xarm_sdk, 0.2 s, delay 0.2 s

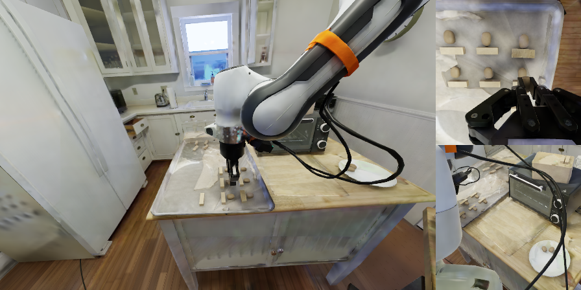R 560 234 92, 2 0 -100, -81 59 -2, 14. Camera 298 483 428, 71 -53 -47, -63 -78 -7
arm.set_servo_cartesian([559.9, 234.1, 92.1, -179.1, 0.4, -126.4])
arm.set_gripper_position(138)

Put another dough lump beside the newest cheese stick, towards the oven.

arm.set_servo_cartesian([605.5, 295.8, 67.3, -180.3, -0.3, -127.8])
arm.set_gripper_position(0)
